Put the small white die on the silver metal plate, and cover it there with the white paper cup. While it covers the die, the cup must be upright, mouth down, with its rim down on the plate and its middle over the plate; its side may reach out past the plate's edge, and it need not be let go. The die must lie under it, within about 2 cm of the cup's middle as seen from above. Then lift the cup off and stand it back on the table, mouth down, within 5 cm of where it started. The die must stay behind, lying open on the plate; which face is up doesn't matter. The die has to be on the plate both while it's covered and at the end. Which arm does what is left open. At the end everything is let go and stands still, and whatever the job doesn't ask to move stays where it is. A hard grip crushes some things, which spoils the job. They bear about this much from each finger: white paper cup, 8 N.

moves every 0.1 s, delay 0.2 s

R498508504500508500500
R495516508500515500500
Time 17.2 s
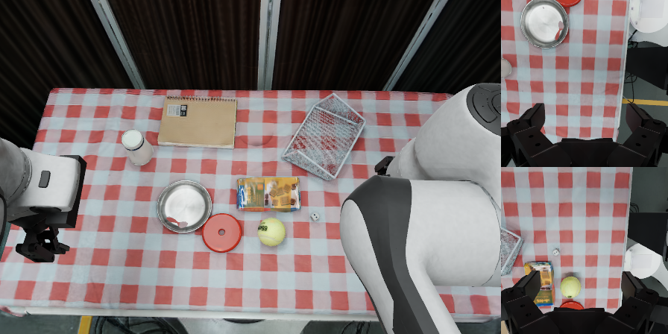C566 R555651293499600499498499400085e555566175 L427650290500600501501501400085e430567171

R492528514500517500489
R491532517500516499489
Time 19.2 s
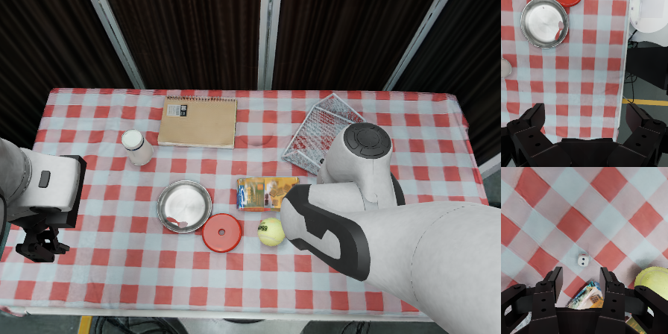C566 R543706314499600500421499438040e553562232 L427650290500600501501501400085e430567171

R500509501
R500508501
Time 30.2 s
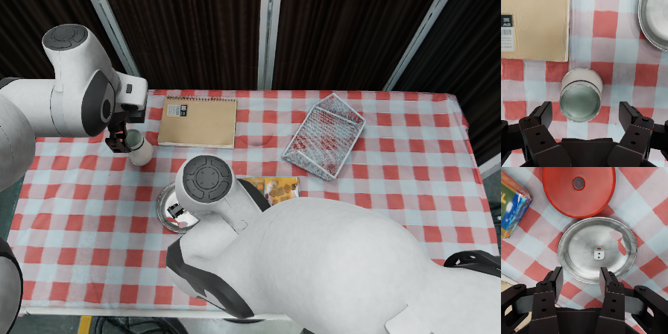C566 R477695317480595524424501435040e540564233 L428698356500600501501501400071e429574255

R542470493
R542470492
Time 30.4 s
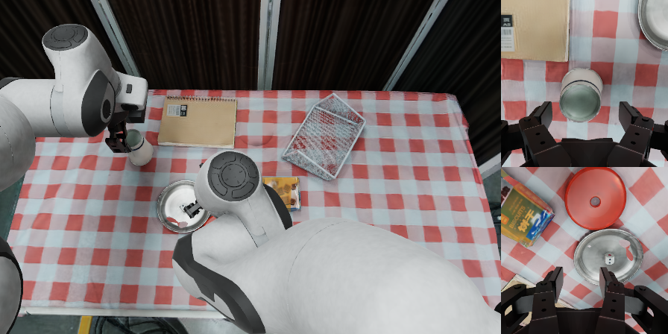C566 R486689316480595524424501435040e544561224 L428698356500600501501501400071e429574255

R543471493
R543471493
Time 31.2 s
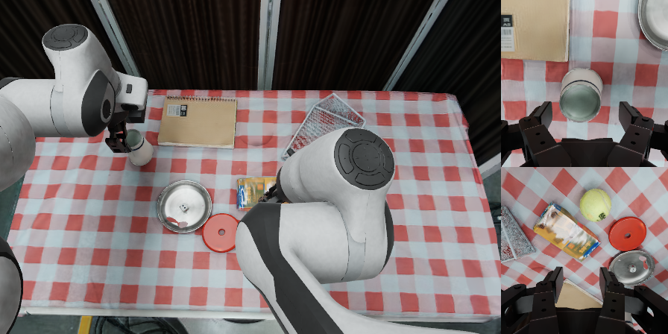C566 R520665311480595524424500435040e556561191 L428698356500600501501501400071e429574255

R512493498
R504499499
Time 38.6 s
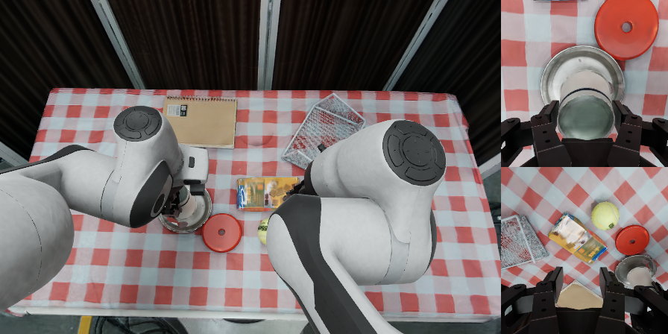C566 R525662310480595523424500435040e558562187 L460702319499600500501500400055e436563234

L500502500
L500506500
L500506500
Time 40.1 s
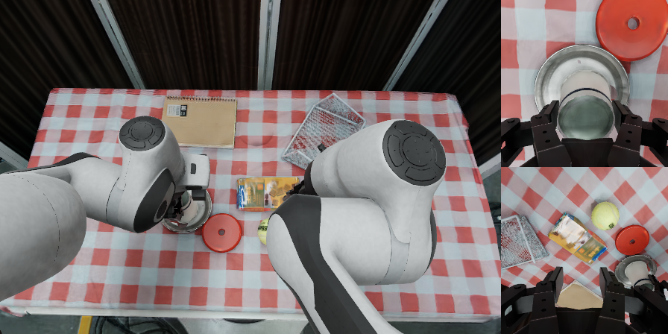C566 R525662310480595523424500435040e558562187 L460709319500600500502500400055e437566239

hold
hold
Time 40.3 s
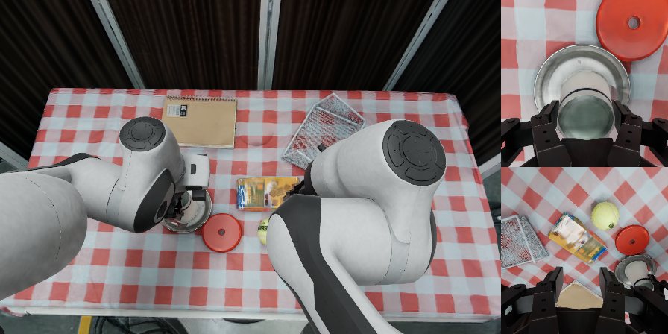C566 R525662310480595523424500435040e558562187 L460710319500600500502500400056e437566240

hold
hold
hold
hold
L500500500
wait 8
L500494500
L500488500
L499476501
L498469502
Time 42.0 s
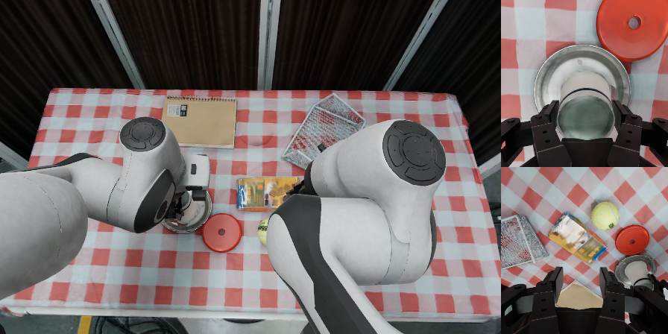C566 R525662310480595523424500435040e558562187 L460709319499600500502500400056e437565238

L489476512
L480488523
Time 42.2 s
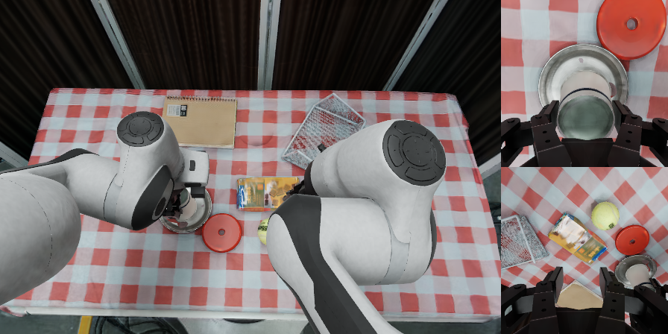C566 R525662310480595523424500435040e558562187 L459701320499600500502500400056e436564234

L481497522
L484499521
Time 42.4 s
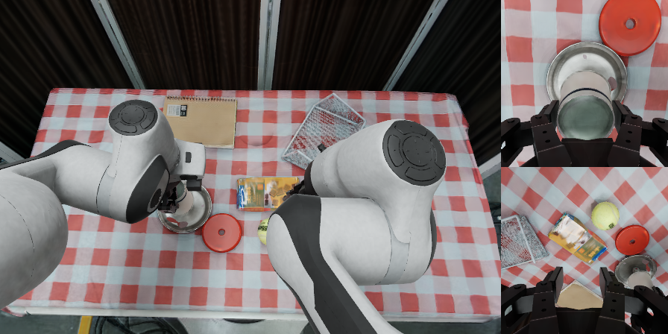C566 R525662310480595523424500435040e558562187 L456699324499600500502500400056e435564235

L485497522
L481498524
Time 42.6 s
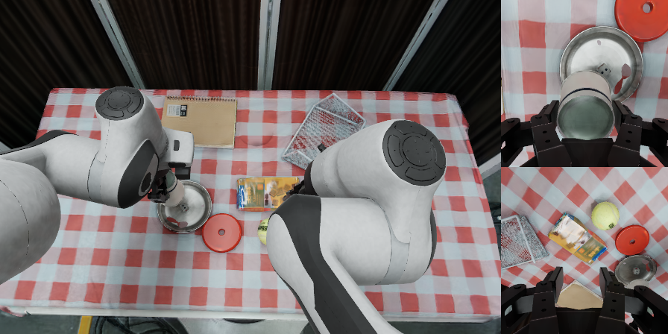C566 R525662310480595523424500435040e558562187 L452700329499600500502500400056e434565238

L478499525
L481499524
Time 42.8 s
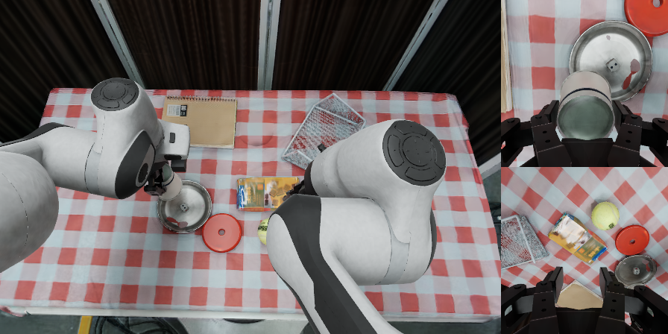C566 R525662310480595523424500435040e558562187 L448700333499600500502500400056e434566240

L483497523
L481498523
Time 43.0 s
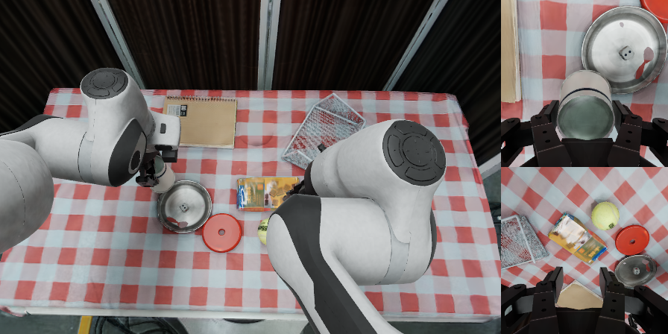C566 R525662310480595523424500435040e558562187 L443700339499600500502500400056e433568244

L481498525
L483498523
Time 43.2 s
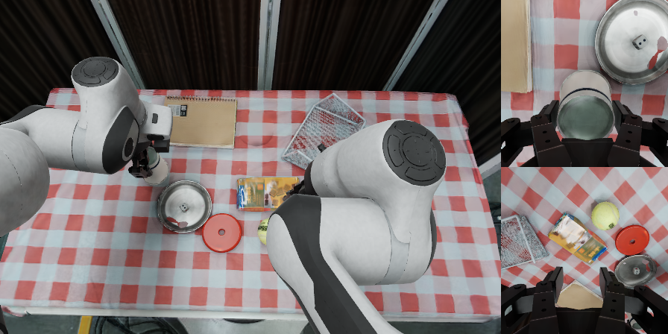C566 R525662310480595523424500435040e558562187 L440700342499600500502500400056e432569247

L481499524
L482500523
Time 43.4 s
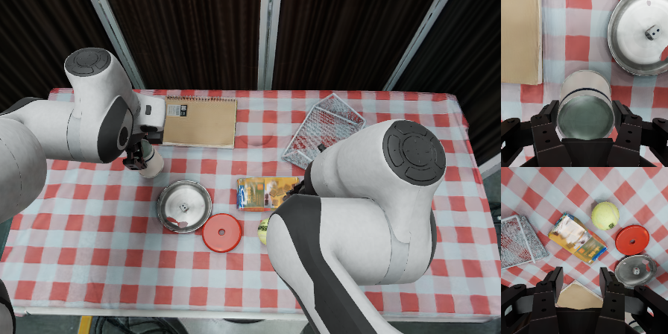C566 R525662310480595523424500435040e558562187 L435700348499600500502500400056e431571250

L482500524
L488507516
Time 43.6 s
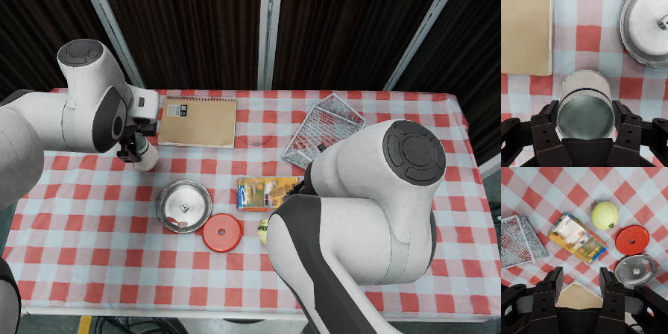C566 R525662310480595523424500435040e558562187 L432700352499600500502500400056e430573253

L496512509
L498514505
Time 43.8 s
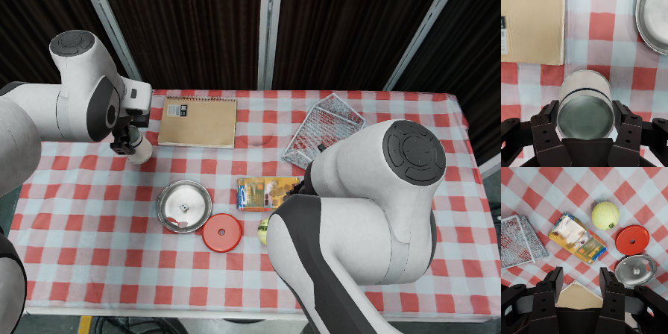C566 R525662310480595523424500435040e558562187 L428701356499600500502500400056e430575256

L497510506
L497503505
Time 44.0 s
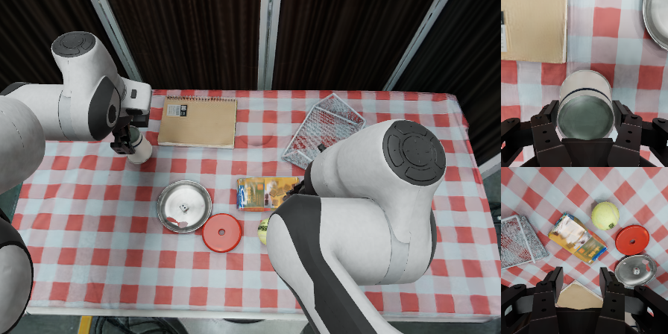C566 R525662310480595523424500435040e558562187 L428705357499600500502500400056e429577259

L500502503
L501503501
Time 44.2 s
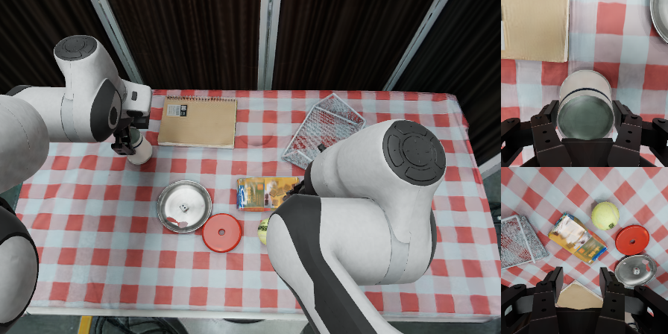C566 R525662310480595523424500435040e558562187 L427707358499600500502500400056e429578260

L501506501
L501506501
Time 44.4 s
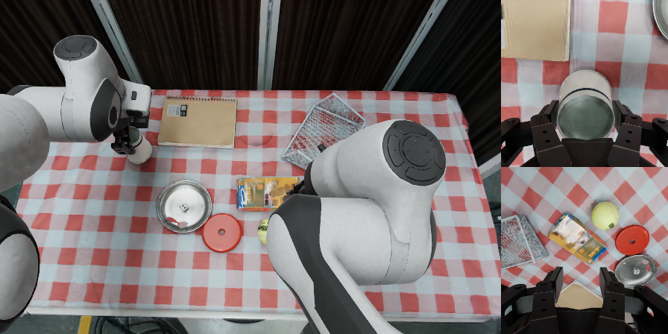C566 R525662310480595523424500435040e558562187 L427708358499600499502499400056e429579261

L501505501
L501503501
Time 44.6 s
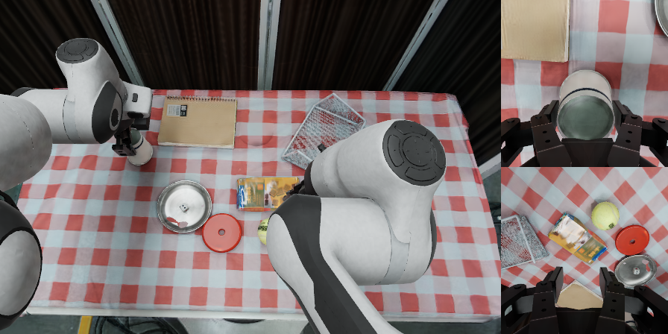C566 R525662310480595523424500435040e558562187 L427710358499600499502499400056e429579261

hold
hold
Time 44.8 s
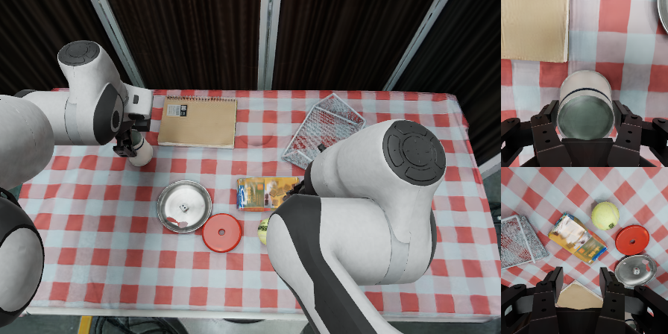C566 R525662310480595523424500435040e558562187 L427710358499600499502499400056e429579262

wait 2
L501500501500500499525
L500500500500500500525
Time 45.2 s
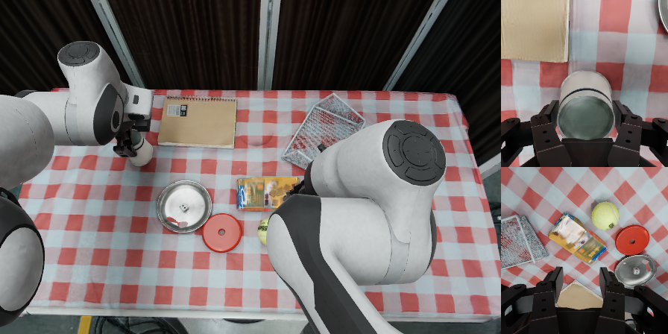C566 R525662310480595523424500435040e558562187 L427710358499600500502500400056e429580262

L500499501500500500521
L500498501500500500511
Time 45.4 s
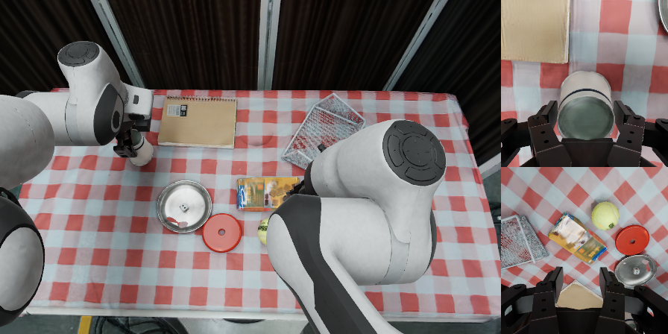C566 R525662310480595523424500435040e558562187 L428711358500600500502500400069e429580262

L500499500
hold
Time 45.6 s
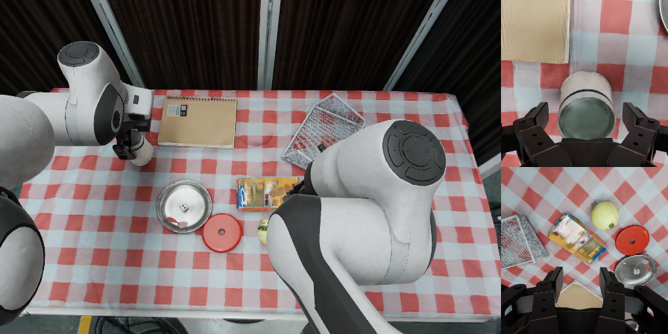C566 R525662310480595523424500435040e558562187 L428711358500600500502500400080e429580262

hold
hold
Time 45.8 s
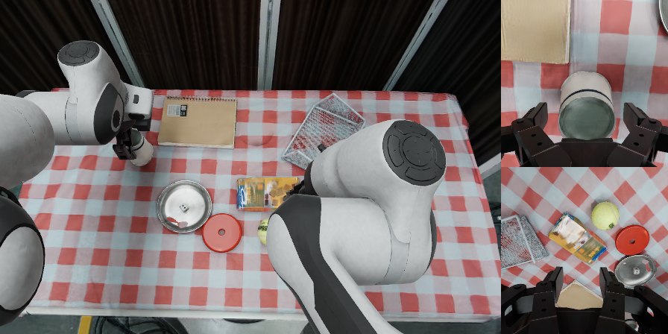C566 R525662310480595523424500435040e558562187 L428711358500600500502500400080e429580262

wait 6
L500495500
L500490500
L500479500
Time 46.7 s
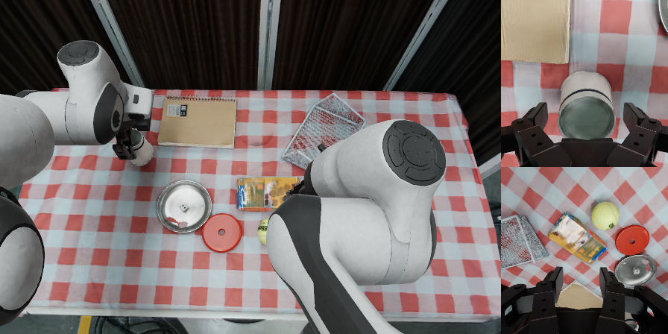C566 R525662310480595523424500435040e558562187 L428710358500600500502500400080e429579262

L500473499
L500466499
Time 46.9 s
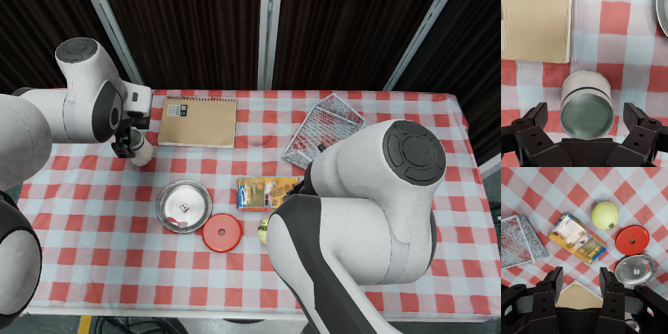C566 R525662310480595523424500435040e558562187 L428706358500600500502500400080e429578260

L500464499
L500469500
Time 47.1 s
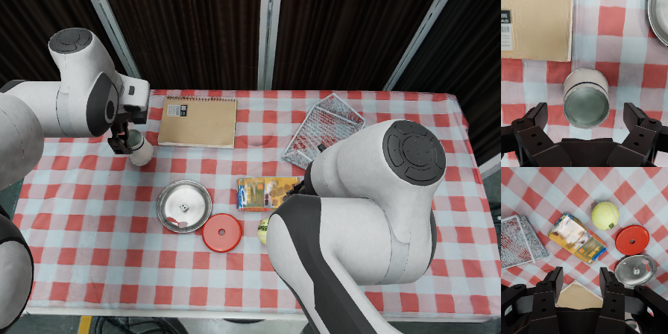C566 R525662310480595523424500435040e558562187 L428697358500600500502500400080e429574255

L500476500
L500491500
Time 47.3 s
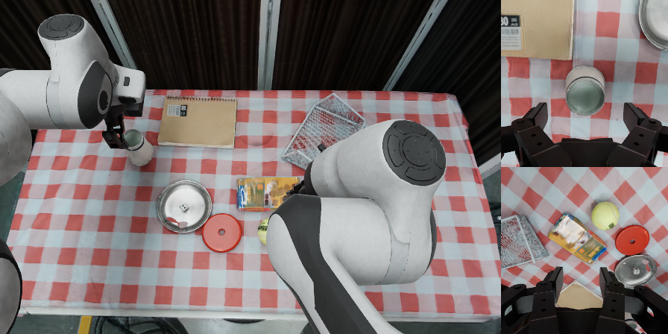C566 R525662310480595523424500435040e558562187 L427692358500600500502500400080e429573253

hold
L500502501
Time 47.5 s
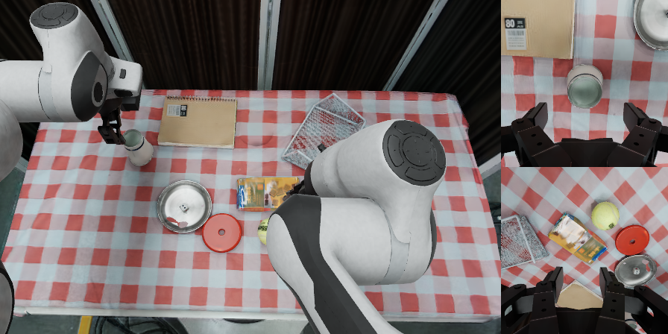C566 R525662310480595523424500435040e558562187 L427689358500600500502500400080e429572252

L500501502
L500501502
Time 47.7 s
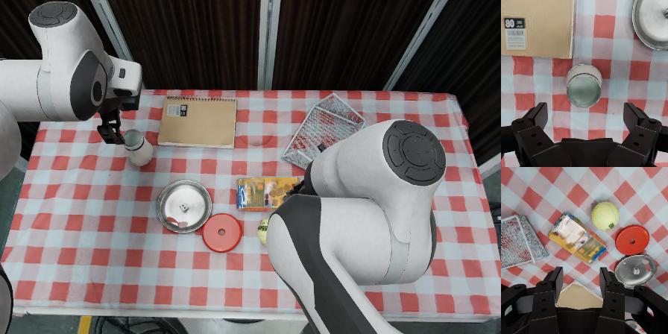C566 R525662310480595523424500435040e558562187 L427689358500600500502500400080e429572252

hold
hold
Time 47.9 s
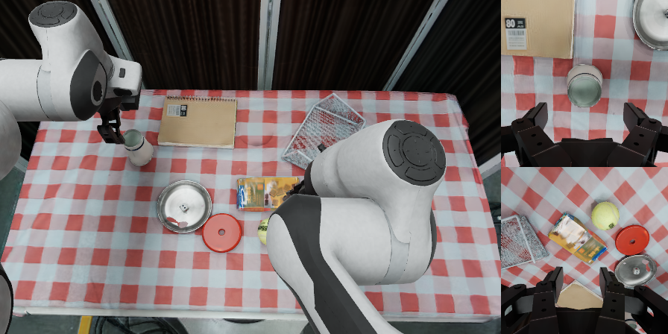C566 R525662310480595523424500435040e558562187 L427689358500600500502500400080e429572252

hold
hold
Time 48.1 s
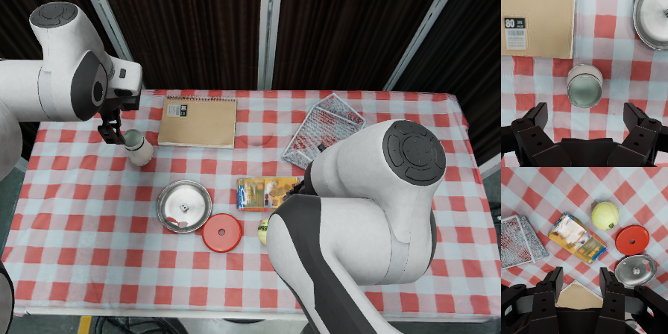C566 R525662310480595523424500435040e558562187 L427689358500600500502500400080e429572252

hold
hold
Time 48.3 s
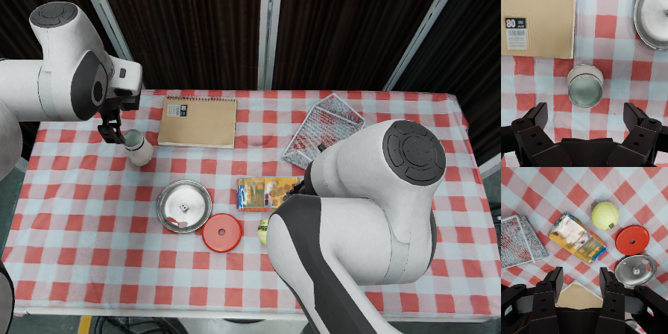C566 R525662310480595523424500435040e558562187 L427689358500600500502500400080e429572252

hold
hold
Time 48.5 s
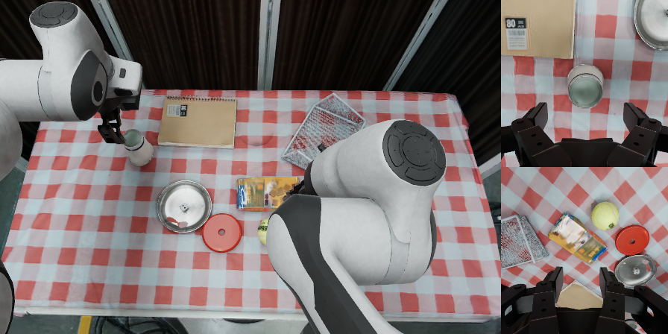C566 R525662310480595523424500435040e558562187 L427689358500600500502500400080e429572252

hold
hold
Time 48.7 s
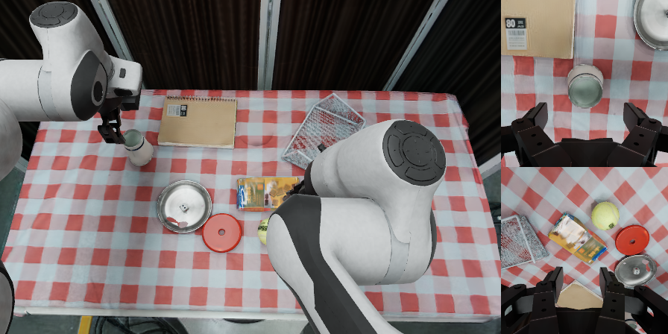C566 R525662310480595523424500435040e558562187 L427689358500600500502500400080e429572252

hold
hold
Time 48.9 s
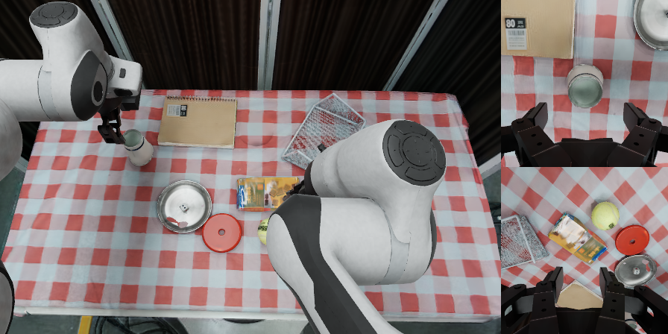C566 R525662310480595523424500435040e558562187 L427689358500600500502500400080e429572252

hold
hold
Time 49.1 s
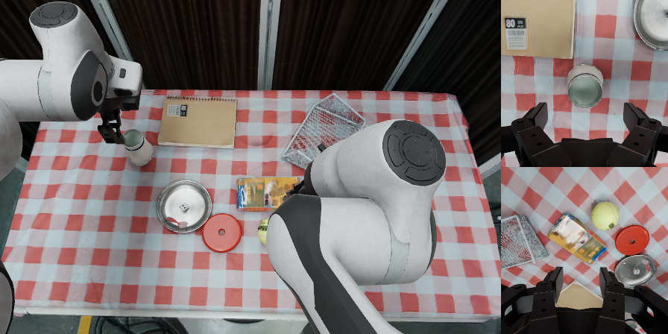C566 R525662310480595523424500435040e558562187 L427689358500600500502500400080e429572252

hold
hold
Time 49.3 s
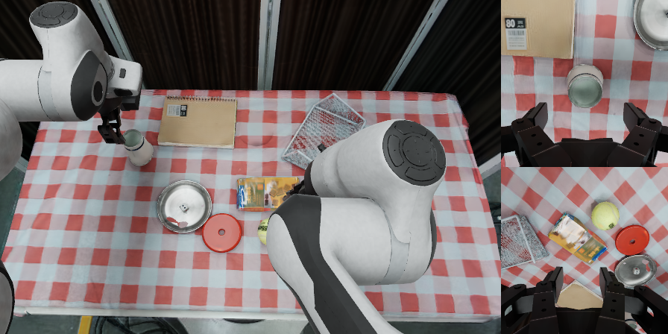C566 R525662310480595523424500435040e558562187 L427689358500600500502500400080e429572252

done
